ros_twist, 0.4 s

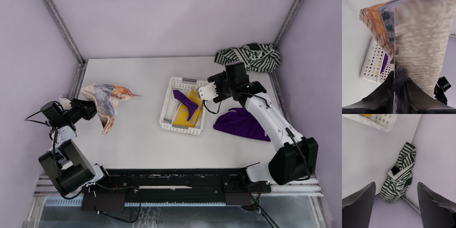R 382 -205 239, 64 32 -70, 63 30 72, 55. L 315 332 194, 84 -49 -21, 17 -13 98, 8. Camera -182 -7 953, 50 2 -87, 0 -100 -3

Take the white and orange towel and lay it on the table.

right_twist: {linear: {x: 0.084, y: -0.068, z: -0.044}, angular: {x: 0.03, y: -0.11, z: -0.15}}
right_gripper: {position: 0.055}
left_twist: {linear: {x: -0.024, y: 0.079, z: -0.078}, angular: {x: 0.07, y: 0.16, z: 0.22}}
left_gripper: {position: 0.000}
